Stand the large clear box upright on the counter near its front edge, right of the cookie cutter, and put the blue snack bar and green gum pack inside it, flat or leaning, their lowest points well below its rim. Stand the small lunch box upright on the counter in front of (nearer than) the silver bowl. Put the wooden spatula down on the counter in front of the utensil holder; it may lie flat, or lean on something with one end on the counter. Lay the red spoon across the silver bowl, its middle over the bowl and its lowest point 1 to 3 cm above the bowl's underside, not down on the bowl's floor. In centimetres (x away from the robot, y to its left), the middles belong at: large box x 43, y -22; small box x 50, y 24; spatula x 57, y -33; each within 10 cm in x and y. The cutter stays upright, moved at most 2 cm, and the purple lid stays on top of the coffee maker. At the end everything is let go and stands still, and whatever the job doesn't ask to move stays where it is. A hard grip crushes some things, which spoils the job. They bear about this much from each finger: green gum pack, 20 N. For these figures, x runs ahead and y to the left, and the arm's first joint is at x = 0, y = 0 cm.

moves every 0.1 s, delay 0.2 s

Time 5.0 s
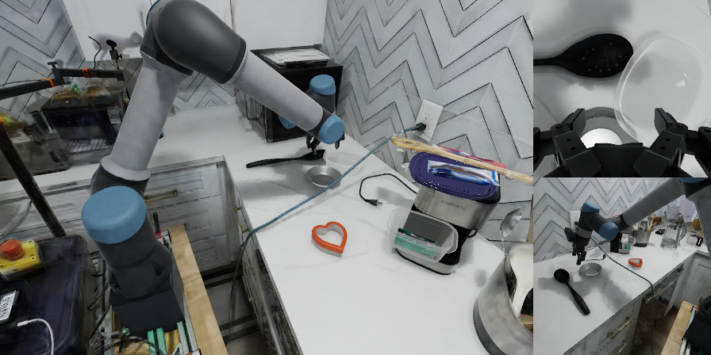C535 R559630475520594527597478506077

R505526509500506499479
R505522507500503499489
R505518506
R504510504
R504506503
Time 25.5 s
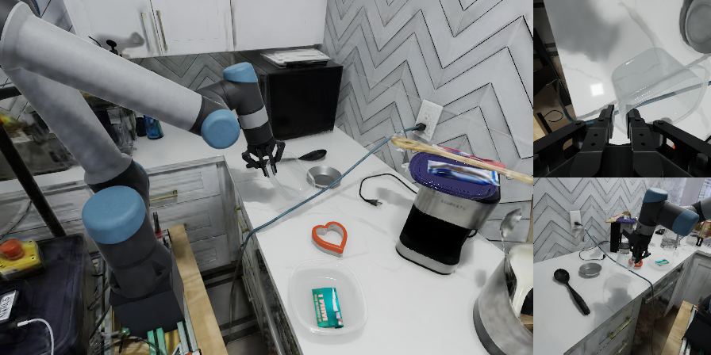C535 R502614416528596493594475522014

R488533552475489484490
R493535536479491487490
R495536527482493489490
R498530514490496493490
R499523508495498496490
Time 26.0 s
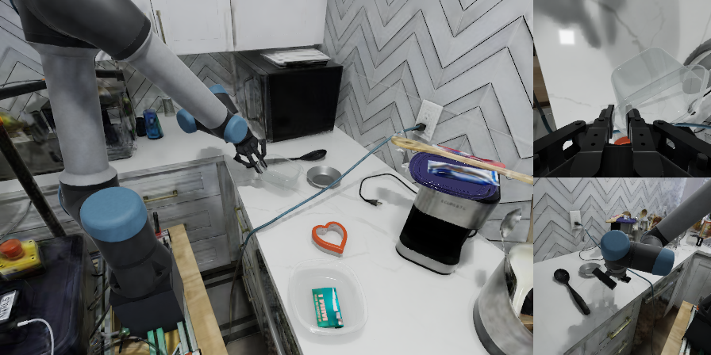C535 R497629439553577464581468549014

R500512502
R500508501
R500502500500500499520
R500502500500500499520
R500501499500500500520
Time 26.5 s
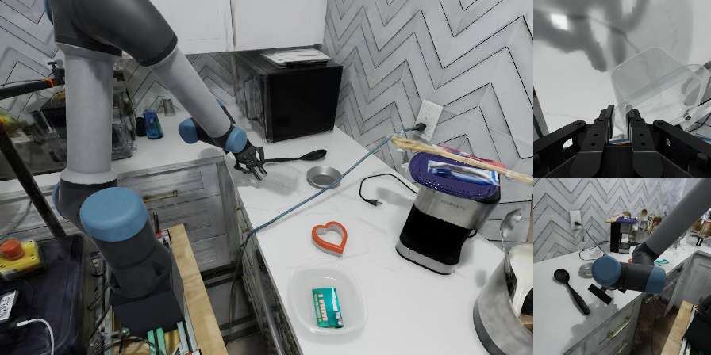C535 R496637442557572460578468554014

R500501499500500500512
hold
hold
hold
hold
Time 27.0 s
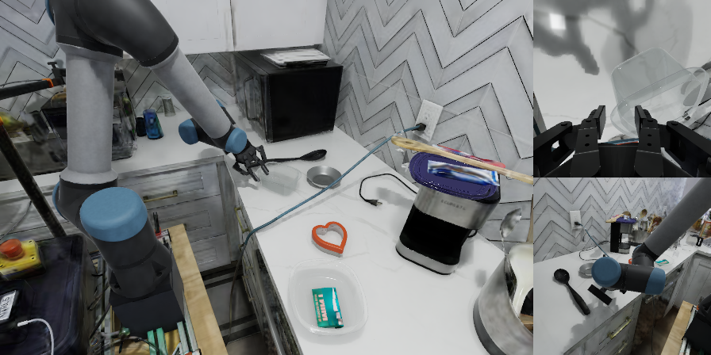C535 R497637442558571460578467554034

R495494502
R490488505
R487476508501499501500
R489468508
R509462495502497504500
R529462482502495506500
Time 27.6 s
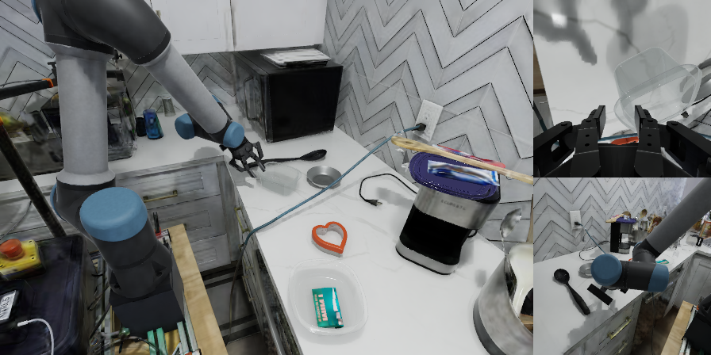C535 R493632444557572461578468554034

R550464468503493509506
R556465464503492510506
R561466460503492510509
R560465460503492510500
R560465461503492510506
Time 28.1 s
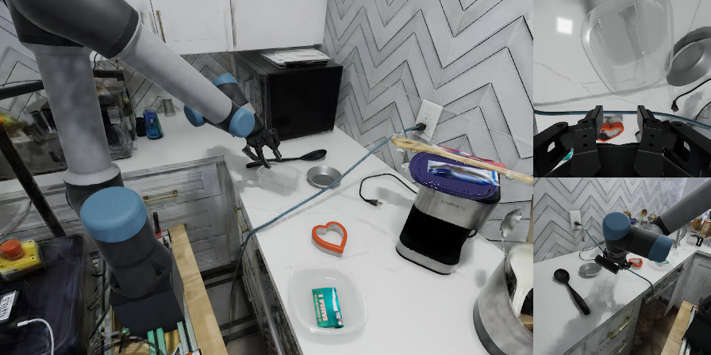C535 R509616433551580468576475560040

R559465462503492510500
R560466462503492509505
R560465461503492509500
R561464460503492510505
R561463460503492510500
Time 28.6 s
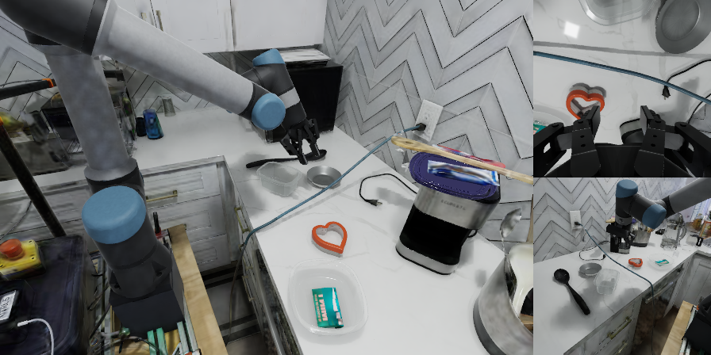C535 R533603417542588477572483568046

R560465460503493510506
R559466461503493509500
R559467461503492510506
R560466460503492510500
R561466459503492510506
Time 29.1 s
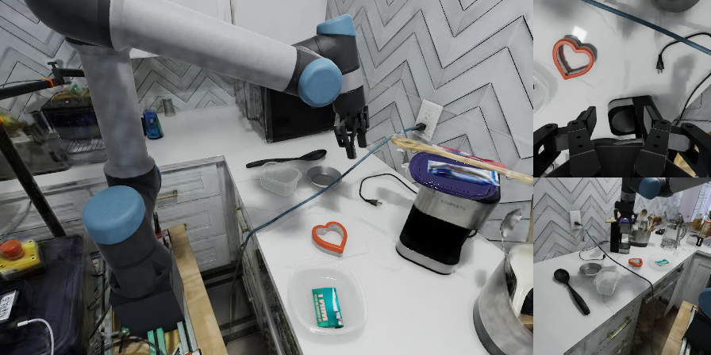C535 R563586398529595487564491576054

R561466459503492510500
R560467460503492510506
R560468460503492510500
R553481464503493509500
R547495468503493509500
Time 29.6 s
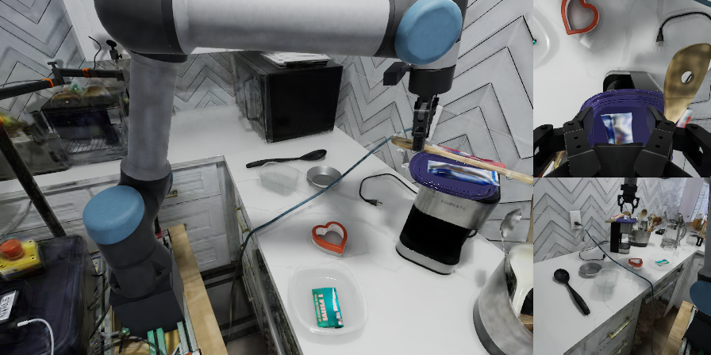C535 R590571379514599495555497583061

R531507479502495506500
R520512486501496504500
R507509494
R504504497
hold
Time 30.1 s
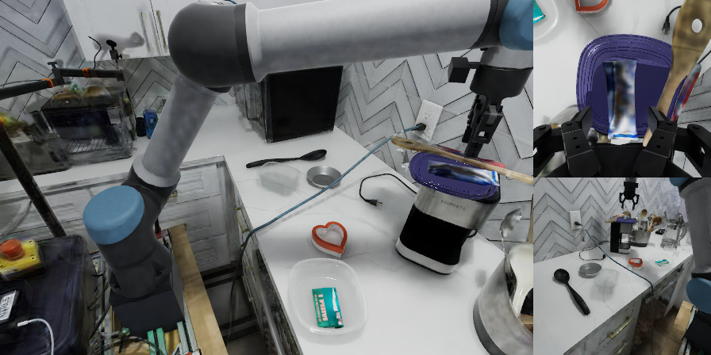C535 R606570369504600499548499588063

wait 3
R501504499
R501509498
R502520497
R502527497500499501500
R501528498
R500525499
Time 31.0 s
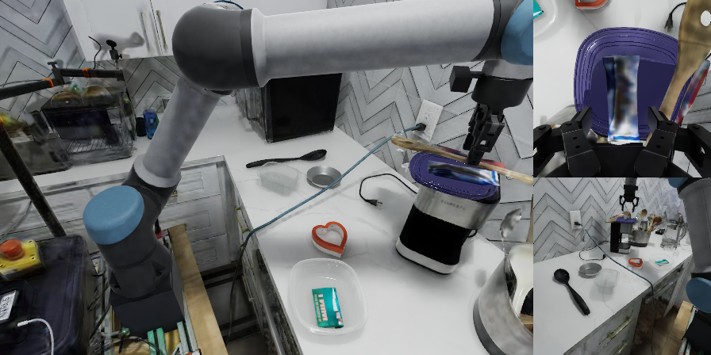C535 R607575368504600499547499588063

R500518500
R500511500
R500505500
R499503500
R499502500500500500460
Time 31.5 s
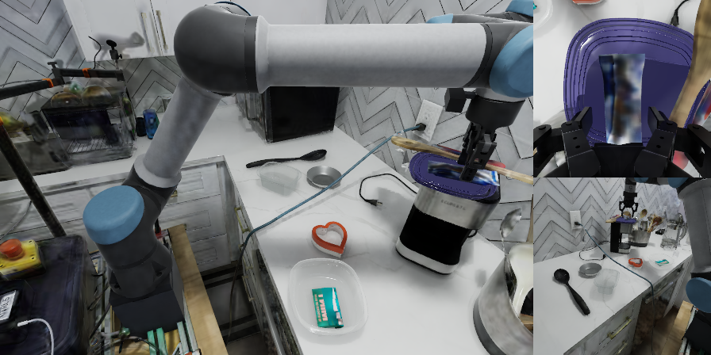C535 R608583368503600499547500588063

R499502500500500500460
R500501500500500500460
R500499500500500500460
R500499500500500500460
R500499500500500500460
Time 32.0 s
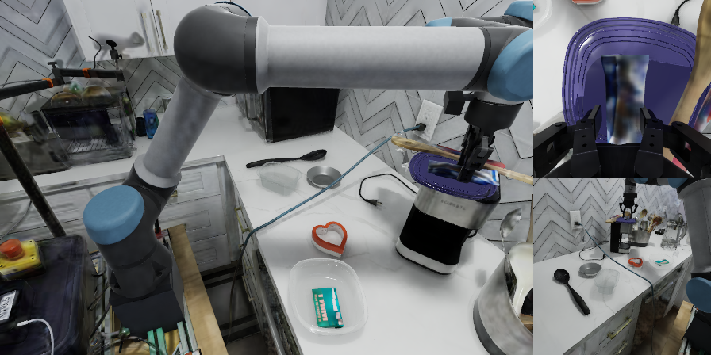C535 R608584368503600499547500588041

R500499500500500500460
R499495499
R498490499
R486485493500501500490
R474483487500502500490
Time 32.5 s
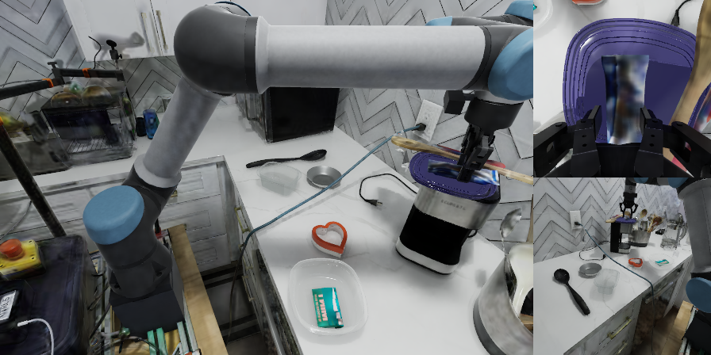C535 R607583367503600499547500588041

R454490477500505500490
R442498472500506500490
R433508468501507500490
R433511467501507500490
R435520468501508500490
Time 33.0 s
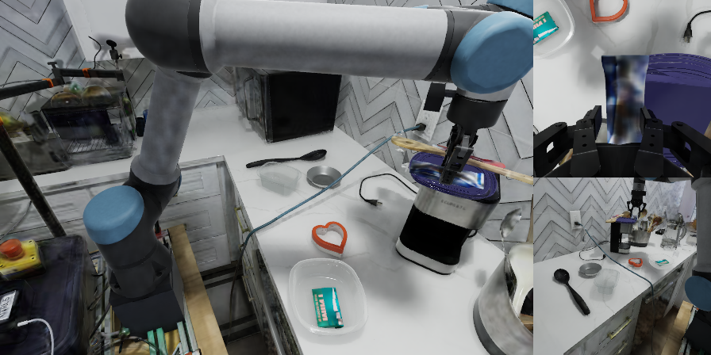C535 R590580359502600499552500586041

R438525469500507501490
R441534471500507501490
R443538472500507501490
R444544473500508500490
R446546473501507500490
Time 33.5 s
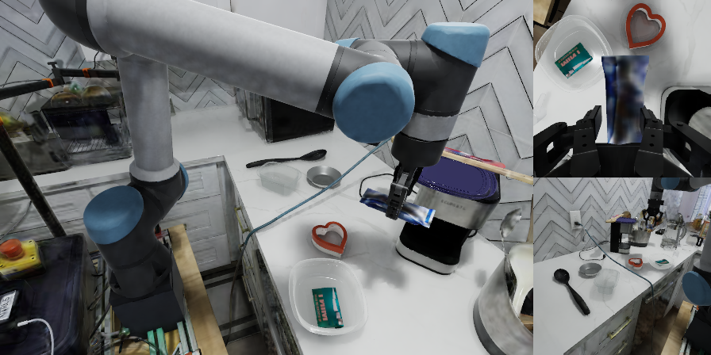C535 R561591345501600500561500579041

R452549477501507501490
R459549481501506501490
R469551487500506501490
R475552490500505500490
R485541494500504500490
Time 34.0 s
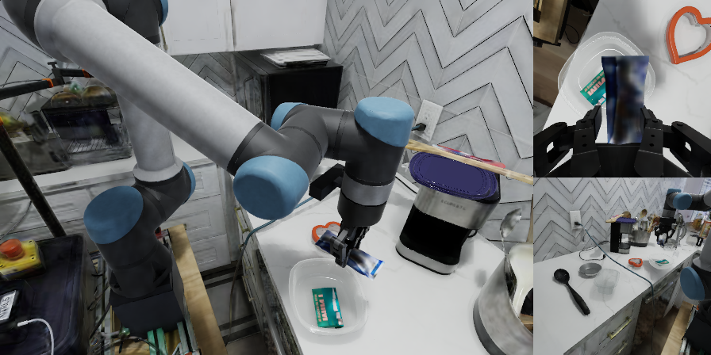C535 R541610335500600501569500572041

R489529497500503500490
R496513499
R497507500
hold
hold
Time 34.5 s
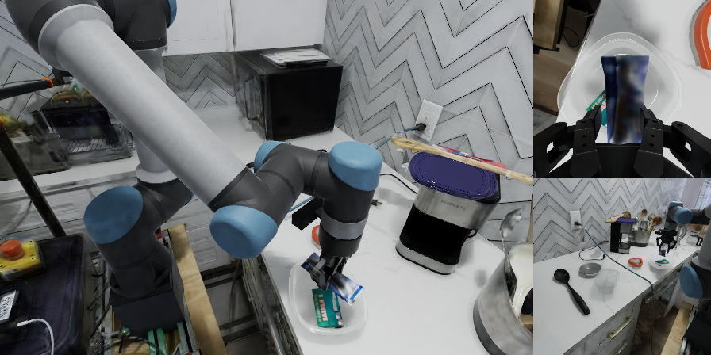C535 R533627333500600500573500568041

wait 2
R500504500
R499508499
R498518499
R497526499
R497528499500499501490
R498525499
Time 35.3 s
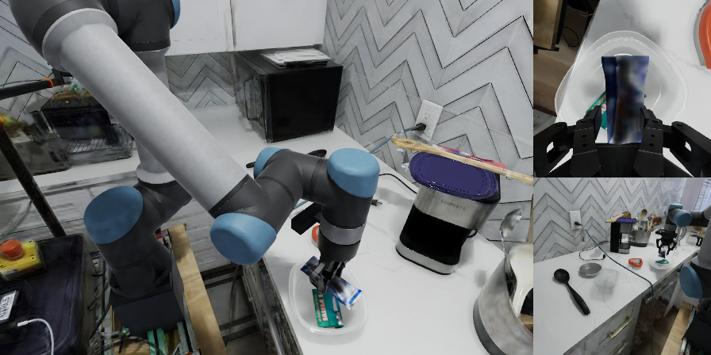C535 R533631332500600500573500568041

R498519500
R499515500
R499509500
R500506500
R499503500500500500519
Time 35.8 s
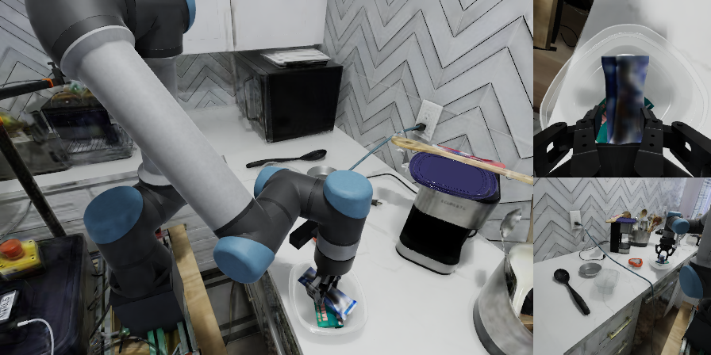C535 R532640332499600500573500569041

R499502500500500500519
R499501501500499500519
R500501501500499500514
hold
hold
